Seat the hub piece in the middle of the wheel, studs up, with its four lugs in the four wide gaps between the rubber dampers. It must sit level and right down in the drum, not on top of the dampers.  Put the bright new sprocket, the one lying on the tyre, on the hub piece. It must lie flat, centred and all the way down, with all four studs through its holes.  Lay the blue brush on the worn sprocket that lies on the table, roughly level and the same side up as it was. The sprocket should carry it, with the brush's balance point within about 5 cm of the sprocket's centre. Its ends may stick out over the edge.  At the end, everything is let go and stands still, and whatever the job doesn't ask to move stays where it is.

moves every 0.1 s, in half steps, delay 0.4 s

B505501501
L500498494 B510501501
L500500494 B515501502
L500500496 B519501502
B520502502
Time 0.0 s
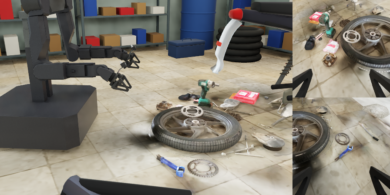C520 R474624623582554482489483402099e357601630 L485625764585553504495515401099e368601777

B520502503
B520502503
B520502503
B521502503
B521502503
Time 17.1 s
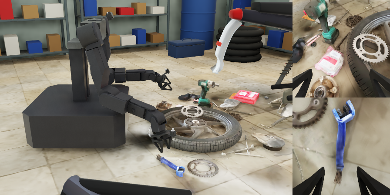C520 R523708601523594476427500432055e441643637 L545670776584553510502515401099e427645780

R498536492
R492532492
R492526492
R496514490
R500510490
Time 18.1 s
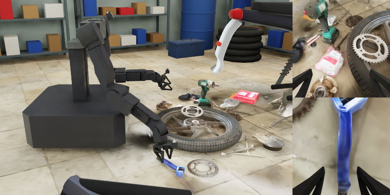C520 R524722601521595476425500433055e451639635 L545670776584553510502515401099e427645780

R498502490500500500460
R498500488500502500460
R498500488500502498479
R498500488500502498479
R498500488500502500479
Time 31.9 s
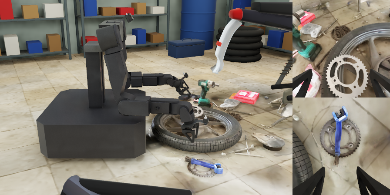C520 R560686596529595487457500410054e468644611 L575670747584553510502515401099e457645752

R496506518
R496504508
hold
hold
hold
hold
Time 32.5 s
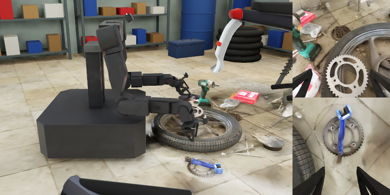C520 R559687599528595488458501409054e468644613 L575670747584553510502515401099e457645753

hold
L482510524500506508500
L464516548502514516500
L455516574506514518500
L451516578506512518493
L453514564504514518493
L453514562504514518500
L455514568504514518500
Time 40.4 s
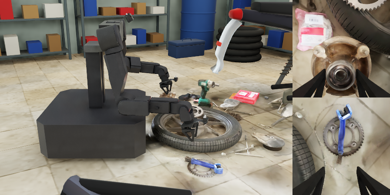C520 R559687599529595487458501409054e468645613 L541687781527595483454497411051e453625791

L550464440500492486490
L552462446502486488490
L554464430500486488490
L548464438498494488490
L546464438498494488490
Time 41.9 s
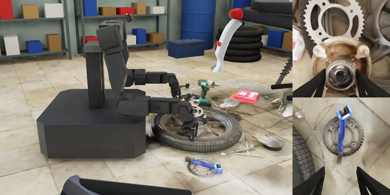C520 R560687599529595487458501409054e468645613 L558686743530595500496501400051e465642757

L542474440496492492490
L542474440496492492490
L544476446500484492490
L550476432500482492490
L542474440498490492490e544490466
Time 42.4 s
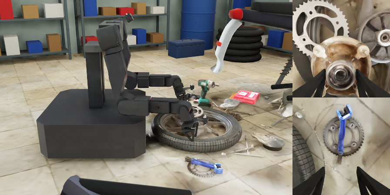C520 R560687599529595487458501409054e468645613 L564687727531595502506500400051e472644743

L542480440498492494490e546486474
L542488454502488494490
L542492452500488494490
L532484456498494494490
L528494472498498494490e530488498
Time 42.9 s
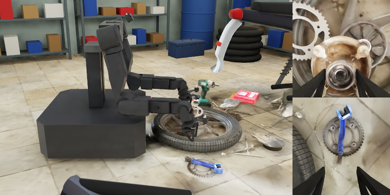C520 R559687599529595487458501409054e468645613 L569687713530595507519501402051e480643731

L528502492500498492490e530488514
L528502498504502494490
L526490508504500494490
L526488504502500494490
L528486500500500492490
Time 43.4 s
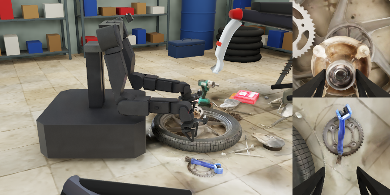C520 R559687599529595487458501409054e468645613 L573691703530595507524499403051e486640726

L528488500500498492490e526490516
L526488498500498492490e526490518
L530486502504504492490
L528492510502500492490
L524490510502498494490
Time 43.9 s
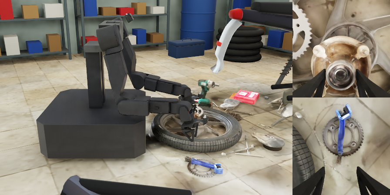C520 R559687599529595487458501409054e468645613 L573695702529596507527499404051e489639726

L516490508
L514490508e510496514
L512490510e508498514
L512490510
L512490512
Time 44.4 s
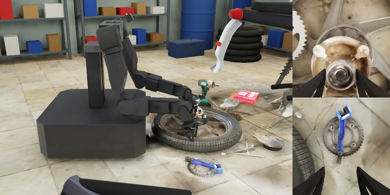C520 R559687599529595487458501409054e468645613 L575695701531595509524501403051e491638727

L510490508
L510490506
L510490502
L510490498
L508490494
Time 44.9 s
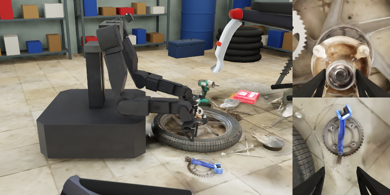C520 R559687599529595487458501409054e468645613 L575695702531595509525501403051e492637728

L506492494
L502498496
hold
L500504498
L500504498
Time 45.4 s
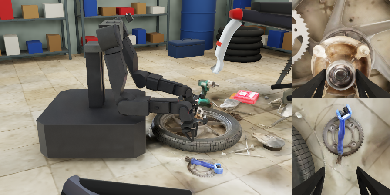C520 R559687599529595487458501409054e468645613 L577694703532594509525501403051e493637728

L504506496
L508508492500502500490
L510510494
L508514492
L502514492e514494504
L494512488e508498504
L496508498
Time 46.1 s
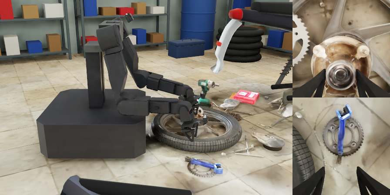C520 R559687599529595487458501409054e468645613 L579693703534594509525501403051e494636728

L496508504
L498508504
L498508504
L498508504
L498506502
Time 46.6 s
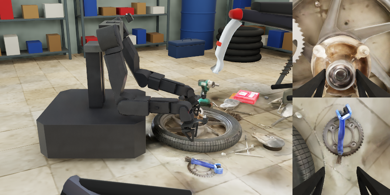C520 R559687599529595487458501409054e468645613 L579694700533594508524499403051e496635728

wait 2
L500506504500502500490
L500510506
L500514506
L498520506
L498520504
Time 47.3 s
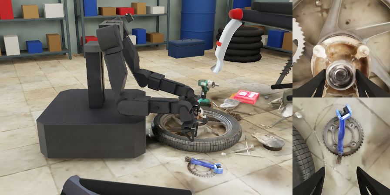C520 R559687599529595487458501409054e468645613 L579695701533594508524500403051e496635728

L498518502e510496510
L494520500e512496510
L496518506
L496518502
L496520502
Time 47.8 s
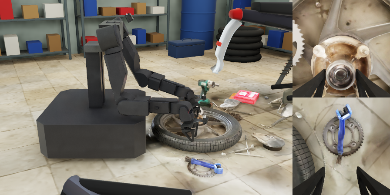C520 R559687599529595487458501409054e468645613 L580697701533594507525499403051e497635728

L494516500
L492516502
L492516502
L492514500
L492514500
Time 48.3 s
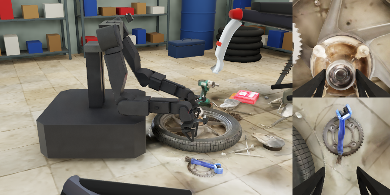C520 R559687599529595487458501409054e468645613 L580699701534594509524500403051e499633729

L492514500
L492514502
L492514502
L492514500500500502540
L492514500500500502540
L488516500500500506540
L478524500500500508524
L478526502500500506509
L484518502
L488514500
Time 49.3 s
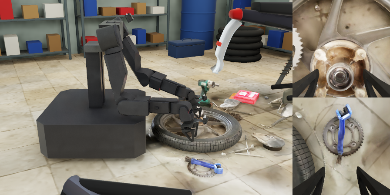C520 R559687599529595487458501409054e468645613 L583697701536593509523500403091e499633729

L488514498
L490512500
L494508502
hold
hold
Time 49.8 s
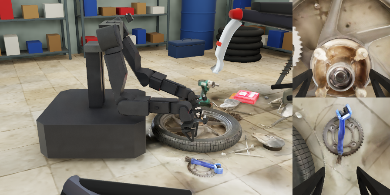C520 R559687599529595487458501409054e468645613 L581699702535593509523500403099e499633729

hold
L500470500
L500440500
L518426522502510492500
L526432548504516492500
L523464580510518494500
L519488584512520494500
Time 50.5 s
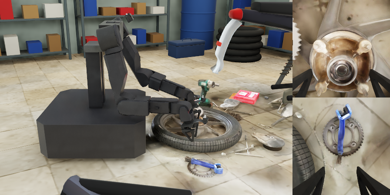C520 R559687599529595487458501409054e468645613 L577697701529595508524501403099e498634732

L511502582510520498500
L509504578508522500500
L511502582510522500500
L513500582510520500500
L515498580510520500500
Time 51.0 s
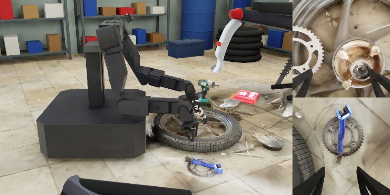C520 R559687599529595487458501409054e468645613 L582690716533594507506506400099e497633745

L517500580512520500500
L519498580512518498500
L521492558508510498500
L516500544506506498500
L516510530504508498500
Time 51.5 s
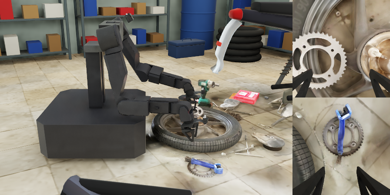C520 R559687599529595487458501409054e468645613 L581693733531595507484512402099e496629758

L512512534504506500500
L512508536
L516504528
L516504516
L514504510
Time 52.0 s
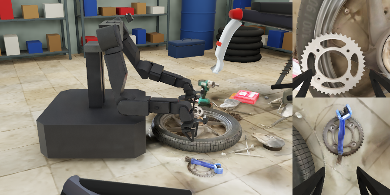C520 R559687599529595487458501409054e468645613 L582696741532595506476515404099e497626764

L512504504
L512504504
L514504502
L516498498
L516494492
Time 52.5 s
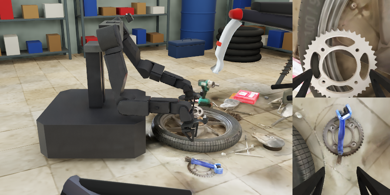C520 R559687599529595487458501409054e468645613 L583700746532595508476516404099e498625765

L516490488
L516488488
L516488490
L516488490
L514490490
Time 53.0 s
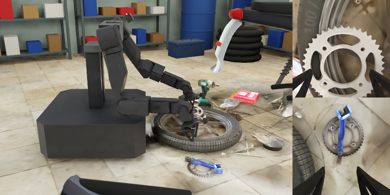C520 R559687599529595487458501409054e468645613 L582702747531595509477516404099e499625765

L506496494
hold
hold
hold
L498506500
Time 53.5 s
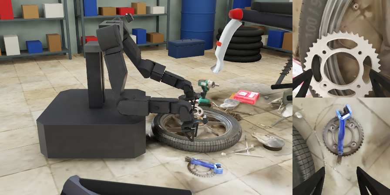C520 R559687599529595487458501409054e468645613 L584700746532594508477516404099e500625764

L496512502500502502500
L494516502
L494518506
L496516502
L496516500
L498516502
L498516504
L500514506
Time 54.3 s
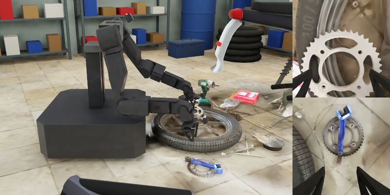C520 R559687599529595487458501409054e468645613 L583703746532594508475516404099e500625764

L500514504
L500516504
L500516504
L498516504
L500516506
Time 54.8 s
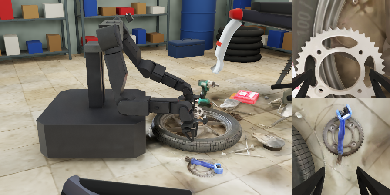C520 R559687599529595487458501409054e468645613 L583706747532594507475516404099e501624762

L500512504
L498508504
hold
hold
L500504502
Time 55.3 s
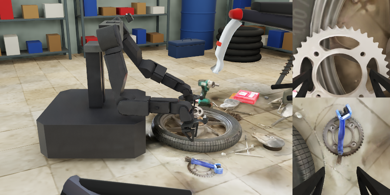C520 R559687599529595487458501409054e468645613 L583708747532595507476516404099e502624761

hold
hold
hold
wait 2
L500502500500500502460
L500502500500500502460
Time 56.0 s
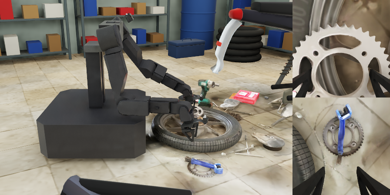C520 R559687599529595487458501409054e468645613 L583709747532595508476516404099e503624761

L500502500498500500460
L500502500498500500460
L500502500500500500460
hold
hold
hold
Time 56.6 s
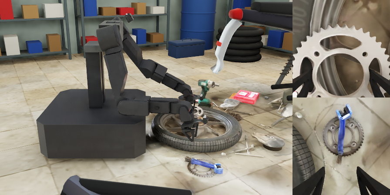C520 R559687599529595487458501409054e468645613 L583709747531595508475516404094e503624761

hold
L498484498
L498466496
L506436492490504496490
L514412498482502494490
L530392504480498488490
L532390492478498486490
L520424458486490488490
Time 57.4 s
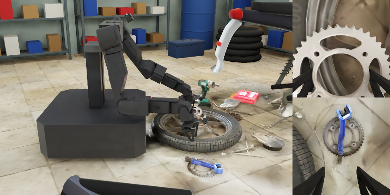C520 R559687599529595487458501409054e468645613 L579707744525597505473512404094e500625763

L510454434496480490490
L504476434498486494490
L506480410492490494490
L510478420498482492490
L512478434498486492490
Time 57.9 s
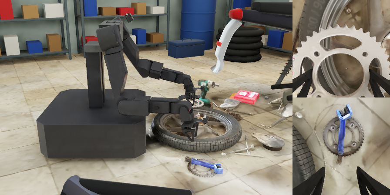C520 R560687599529595487458501409054e468645613 L582690744528596500487504401094e496626766

L506482422494486494490
L504484424498480494490
L506484430496486494490
L504486422496486496490
L504490434500482496490
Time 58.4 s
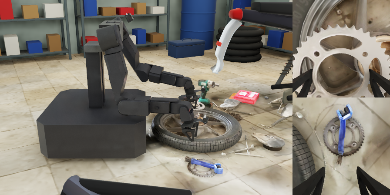C520 R560687599529595487458501409054e468645613 L581690727528596504503503400094e496631754

L506490436498486496490
L512488444498488494490
L518486458500490494490
L520486466500492494490
L522482472498492494490
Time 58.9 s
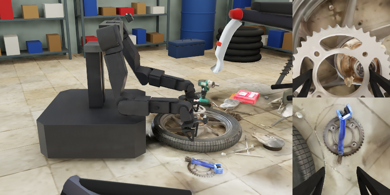C520 R560687599529595487458501409054e468645613 L579691711527596507519502402094e498633740

L520482478498494494490
L522486488500498492490
L520490496500498492490
L520492498
L520494496e516490504
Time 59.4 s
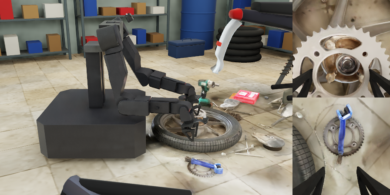C520 R560687599529595487458501409054e468645613 L578693703526596509526502404094e499633732

L518492492e518490504
L522484502504504494490
L522482504502502494490
L522480504500500494490
L520480504500500494490
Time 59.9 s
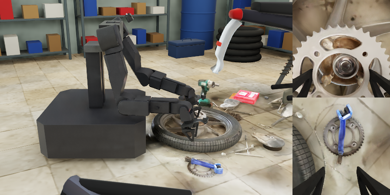C520 R560687599529595487458501409054e468645613 L578696702526596509528501404094e500633731

L520480504500500494490
L520480504500500494490
L518482504
L514486504
L508492502
L504496500
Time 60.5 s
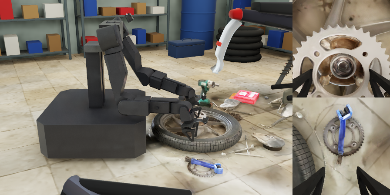C520 R560687599529595487458501409054e468645613 L579695702527596509527502404094e501632731

hold
hold
hold
hold
hold
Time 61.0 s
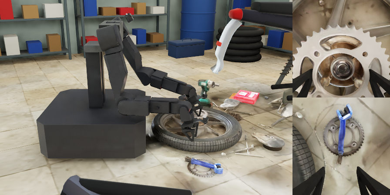C520 R560687599529595487458501409054e468645613 L580693702529595509527501404094e502631731

L502506500
L502510500
L502514500
L498520502
L494524498
L492524500
L492522498
L494522494e510494500
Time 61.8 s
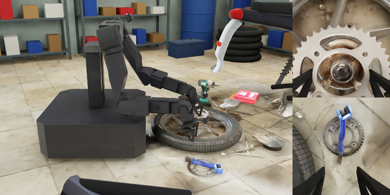C520 R560687599529595487458501409054e468645613 L582693703531595510527502404094e502631731

L494522492e512494500
L496520502
L496522506
L492524502
L492524502
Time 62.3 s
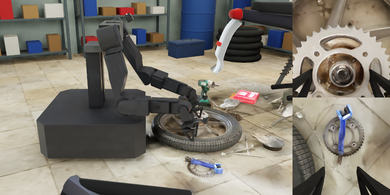C520 R560687599529595487458501409054e468645613 L581697701530595508527500404094e503630731

L492524504
L494518500
L496512500
L496510498
L496510500
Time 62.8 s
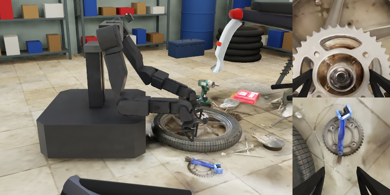C520 R559687599529595487458501409054e468645613 L582699702530595509526502403094e504630730

L496510500
L494510500
L494510500
L494510500
L494508500
L496506498
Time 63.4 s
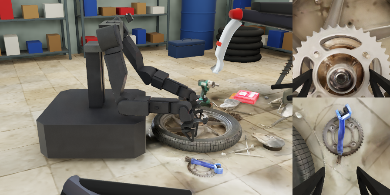C520 R559687599529595487458501409054e468645613 L582700702530595509526501403094e504629730

L496506498
L496506500
L496506500
L496506500
L496506498
L496506500
L496506498
L496506500
L496506500
L496506500
L496506500
L496506500
L496506500
L496506500
L496506500
L496506500500500502514
L498504500500500500506
L498504500500500500506
L498504498
hold
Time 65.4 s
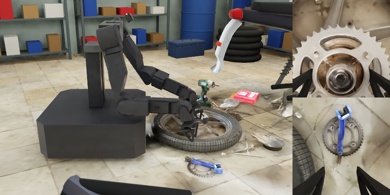C520 R559687599529595487458501409054e468645613 L582700702530595510527501404094e504629730

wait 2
L500488498
L500474500
L508442500
L506422500
L500412508500502494500
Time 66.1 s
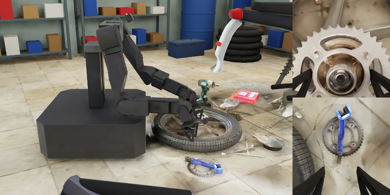C520 R559687599529595487458501409054e468645613 L581700702528595510528502404099e504629730

L492408508502502494500
L484406500502502492500
L478406492500504492500
L486444496498504494500e506492534
L498480504500504494500e506494524
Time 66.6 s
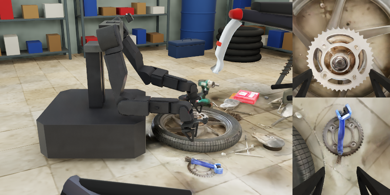C520 R559687599529595487458501409054e468645613 L580682701527596510529502404099e504629734

L504498514504502498500
L506498514
L504498512
L506496512
L506498510
